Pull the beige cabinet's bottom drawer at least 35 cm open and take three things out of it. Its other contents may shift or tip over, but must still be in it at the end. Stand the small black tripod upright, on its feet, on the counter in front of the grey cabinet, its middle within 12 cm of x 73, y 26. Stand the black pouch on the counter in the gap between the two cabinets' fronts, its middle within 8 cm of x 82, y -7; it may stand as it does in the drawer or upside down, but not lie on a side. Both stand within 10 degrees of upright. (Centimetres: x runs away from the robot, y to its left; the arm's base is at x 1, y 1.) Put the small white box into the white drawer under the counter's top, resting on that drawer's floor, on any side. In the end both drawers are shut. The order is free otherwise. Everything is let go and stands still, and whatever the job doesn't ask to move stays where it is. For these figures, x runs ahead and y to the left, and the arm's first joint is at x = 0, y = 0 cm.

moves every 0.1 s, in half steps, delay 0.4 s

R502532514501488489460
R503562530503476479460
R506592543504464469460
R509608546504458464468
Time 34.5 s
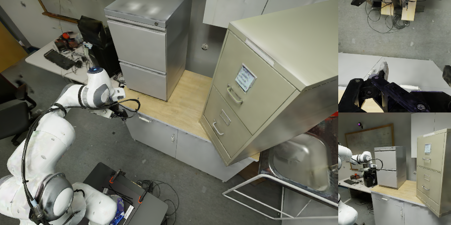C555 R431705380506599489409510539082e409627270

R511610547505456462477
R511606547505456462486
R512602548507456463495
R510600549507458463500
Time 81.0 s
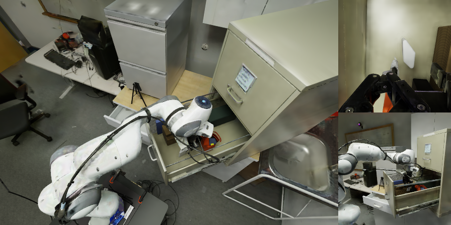C555 R528705343490599496457500590051e434629282

R493610492
R489612490
R494584490
R497558492
R503534495
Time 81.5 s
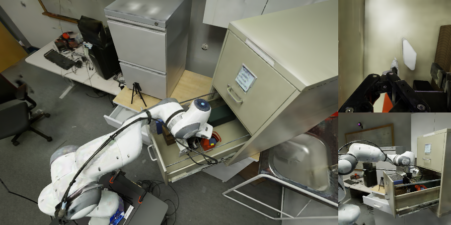C555 R528711343491600496457499590051e434629282

R506520496
R508512497500496500460
R507506499500496500460
R507504499500496500460
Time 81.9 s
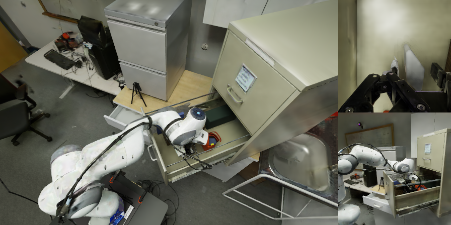C555 R526724342491599496457500590051e434629282

R507504499500496500461
R505504498500496500470
R506504496498496499474
R505504498498496499474
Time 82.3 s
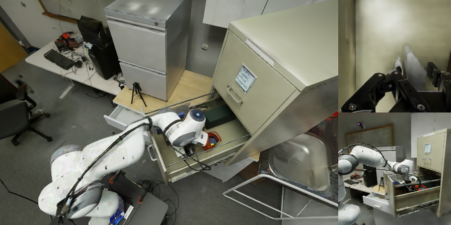C555 R526725342491599496457500590039e434629282

R505504498497498501474
R505504498
R505504498
R504504497
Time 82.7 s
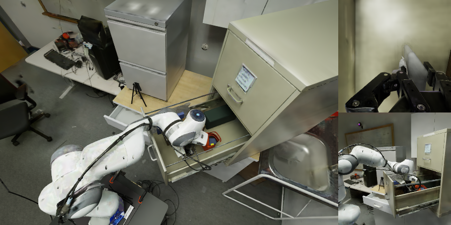C555 R526725342491600496456499590026e434629282

R504504497
R502456496
R500408496
R496362498
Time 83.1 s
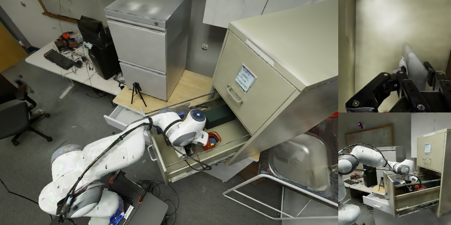C555 R526725342491600496456499590026e434629283

R496328500
R483314512501502498490
R474314521
R461322535
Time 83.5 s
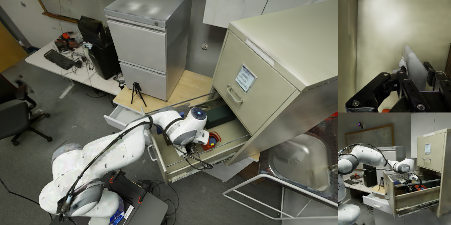C555 R527721342491599496456500590026e434629283

R455330547497506496490
R449340560497508496490
R447346568497510496490
R448366566497512496490
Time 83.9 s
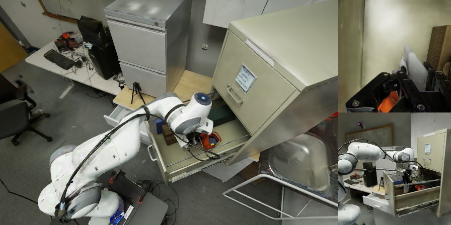C555 R527698346491600497454498589026e433629283

R450382563495512497490
R458408546495510497490
R465426532495510497490
R477448511496510498490
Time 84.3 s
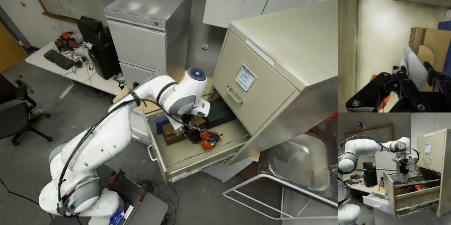C555 R520677356493600499454498589026e433629286

R484460497497510501490
R486468487499510502490
R486470482499510502490
R487472481499510502490
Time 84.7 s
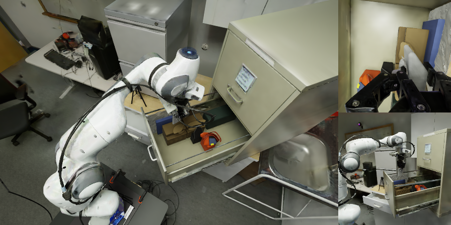C555 R516667365494600498455499589026e433631294

R487472481499510502490
R490476484499508502490
R493484488
R495492493
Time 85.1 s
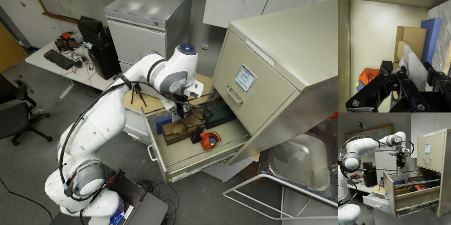C555 R515666367495600497455500589026e433632296

R495498497
hold
hold
hold
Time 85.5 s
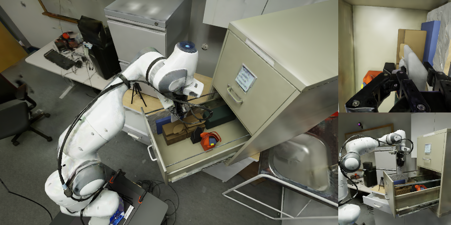C555 R514662365495600497459501591026e433631296

hold
hold
hold
hold
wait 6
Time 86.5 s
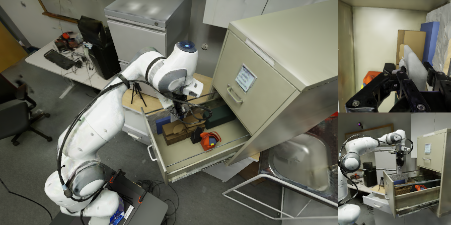C555 R513662365494600497459500591026e433631295

hold
hold
R473482534
R445464564501502498490
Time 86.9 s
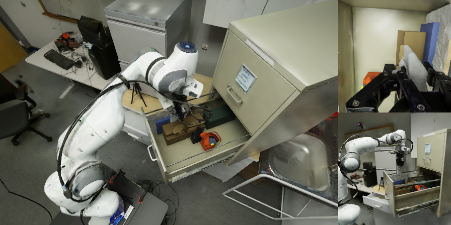C555 R513662364494600497459500591026e433631295

R413462594
R395468607500504500490
R389492606
R391514603497506501490
R391532598497506501490
R392544595499506502490
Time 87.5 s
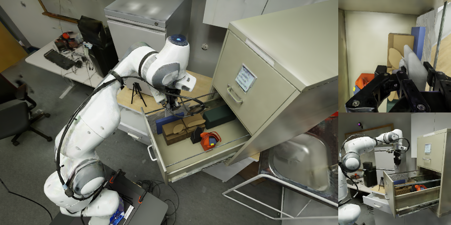C555 R504659373494600498459499591026e431631296

R394552596501506503490
R397556595501506503490
R395558594502506505490
R394558596502506505490
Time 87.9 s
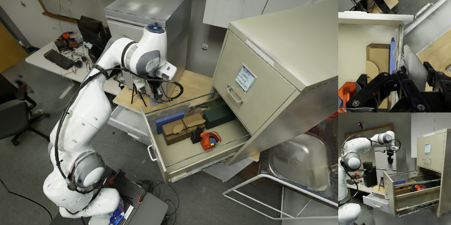C555 R485660388494600497461500592026e428632299

R396562597503506504490
R398564597503506504490
R400574594503506504490
R402580593503506504490
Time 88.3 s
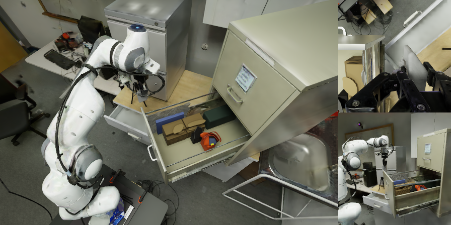C555 R469666399493600496462501593026e424632301

R410594586503506504490
R416604582501506503490
R425618573500506504490
R430626566500506504490e487518536
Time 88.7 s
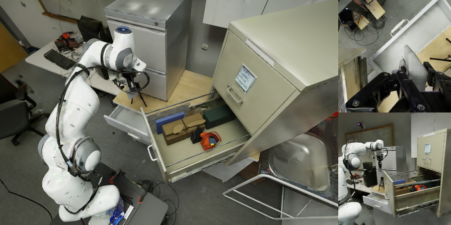C555 R451675412492600497464500593026e420633305

R441636558503506504490e490518531
R449642551503506504490
R463648540501506503490
R467650535501506503490
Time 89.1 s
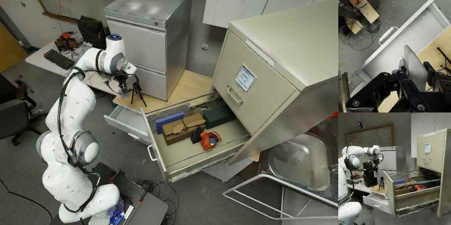C555 R434691424491600496466500594026e415636311

R468654534501506503490
R468654534501506503490
R468656534501506503490
R467656535501506503490
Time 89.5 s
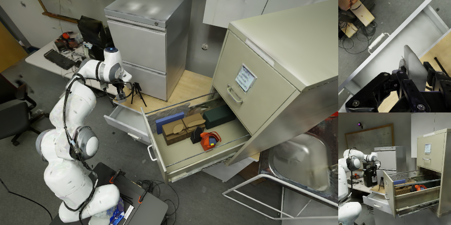C555 R425709430491600496467500594026e413638314

R472652535501506503490
R474650536502506501490
R479632534504506502490
R484616532504506502490e494548550
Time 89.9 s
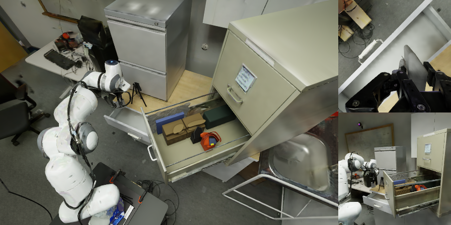C555 R417734434491600496468501595026e409642320

R493584528502506501490e501538540
R502558523501506503490
R515532520503506504490
R521516521
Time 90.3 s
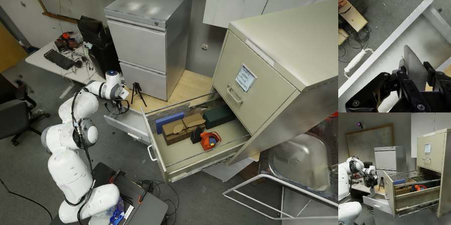C555 R411753437491599496469501595026e406647327

R522508519
R521508517
R518508518
R516508517
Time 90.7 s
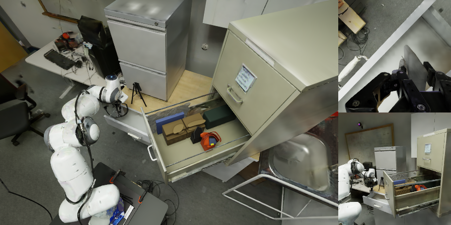C555 R407764438491600496470502595026e405651331

R515508514
R510508511
R505508509
R499504506
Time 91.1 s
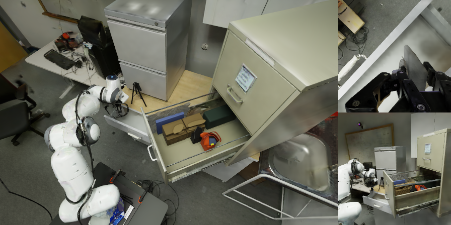C555 R408764439491600496471501596026e405651331

R498502504
hold
hold
hold
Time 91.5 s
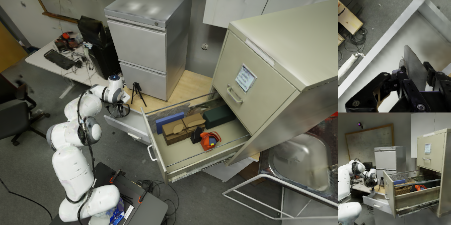C555 R410764440490599497473500596026e406652332

hold
hold
hold
hold
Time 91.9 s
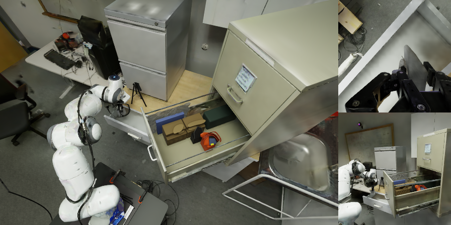C555 R409765441490599497472500596026e406653333

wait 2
R501532498
R499564497
R501594498
R501614498
R499620497
R498618499
R497592501
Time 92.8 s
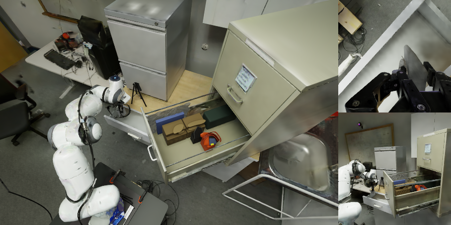C555 R409768441489599497472500596026e406654334

R497566501
R497544505
R497530507
R496522509
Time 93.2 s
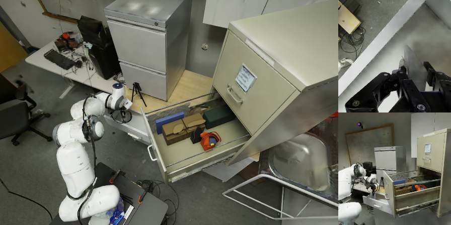C555 R410786440490599496472501596026e404661339

R494520508
R494518508
R495516506
R495512506
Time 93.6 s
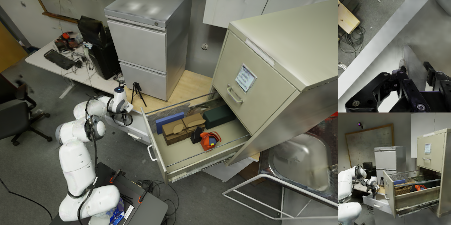C555 R410793439490599496472501596026e404665341

R497508507
R497506507502498501520
R496504509502498501520
R495504506500500500520
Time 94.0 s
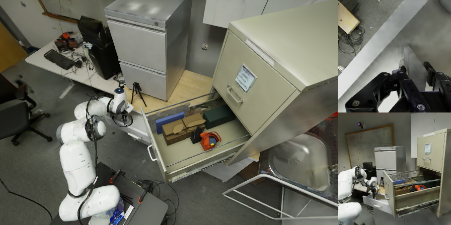C555 R410795439490599496472501596026e404666342

R498504504500500500513
R500504500500500500505
R501504498
hold
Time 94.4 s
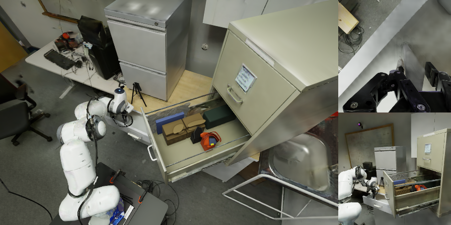C555 R410795440490599497472500596037e404666342

hold
hold
hold
hold
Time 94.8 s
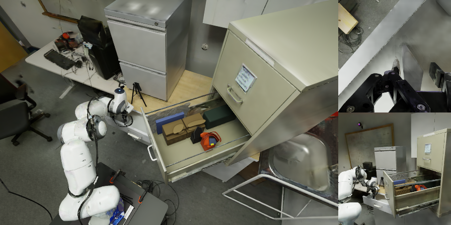C555 R409796440489599497472500596046e404667343

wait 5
R501454498
R501408498
R492374479502496492500
R488356450502494486500
R479382414503492475500
R469418385505492471500
R468450376506492469500
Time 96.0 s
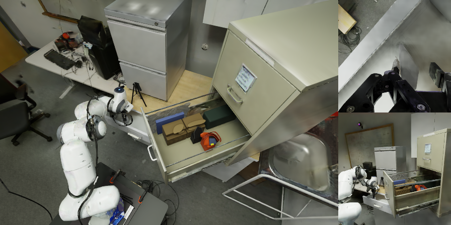C555 R409791442489599499471498596046e404664341

R472472373511492468500
R476480373514490467500
R485482388512492470500
R484498395515492469500
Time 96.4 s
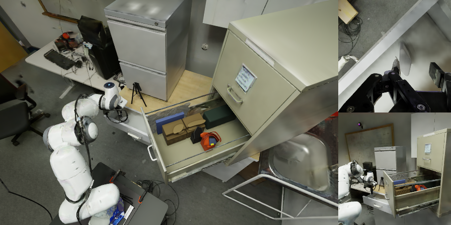C555 R406776439497600503466497594046e401654332

R485512402518490467500
R489540417520490463500
R489564430521488461500
R497556452517492470500
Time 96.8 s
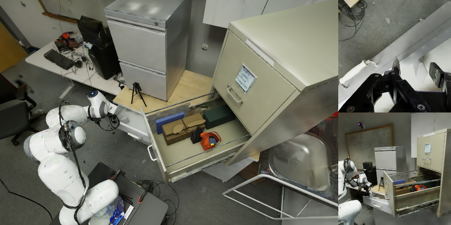C555 R400773423516598510458498591046e395644319

R505566476516494472500e427540505
R512574497517494473500e413560516
R516582508518494471500
R516592512519494469500
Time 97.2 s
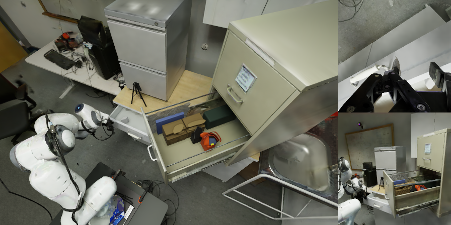C555 R396779412532593520451498587046e387643313

R515596516520494467500
R512594526521492466500
R511562532517492473500
R519540553515494478500
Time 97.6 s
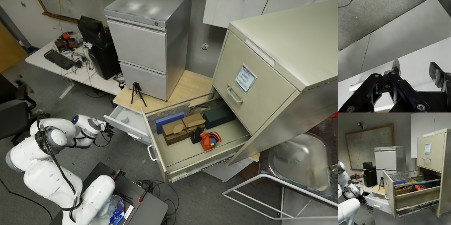C555 R395789409541588526448499585046e378648314

R528520571514494485500
R530502576511496490500
R531494570510498494500
R528490562506500496500
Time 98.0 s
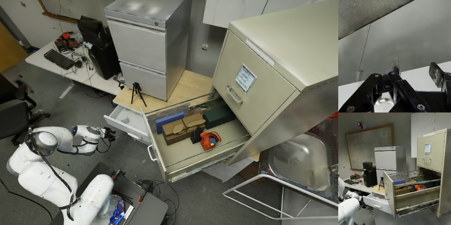C555 R396804407551580532445501584046e362664315

R523488558506498496500
R522490555
R521492552
R524492560
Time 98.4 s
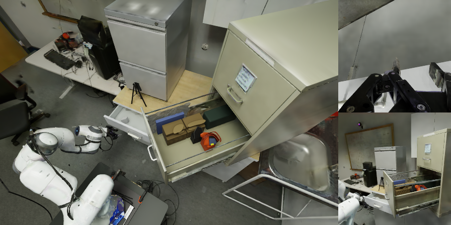C555 R399808415554576536444501583046e358673318

R530492572
R539490590
R547490605
R553490616
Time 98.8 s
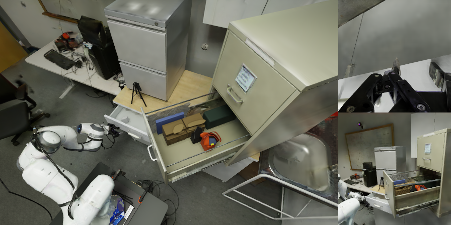C555 R401808419555575537445500583046e359674321

R555490622
R550490613501498494500
R550490613501500494500
R550490613501500494500
